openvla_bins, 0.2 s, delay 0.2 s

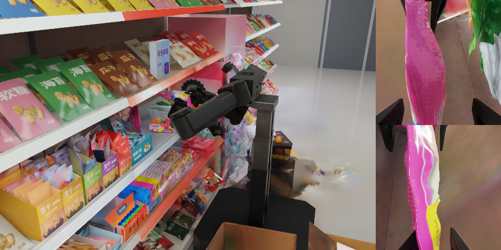R -12 -162 1909, -76 -6 -65, 39 -84 -38, 26. L -57 -108 1811, -9 -46 88, -38 83 40, 62. Camera 644, 0 -94 -34

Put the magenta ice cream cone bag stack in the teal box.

127 128 128 128 128 128 0 128 126 132 128 128 128 133
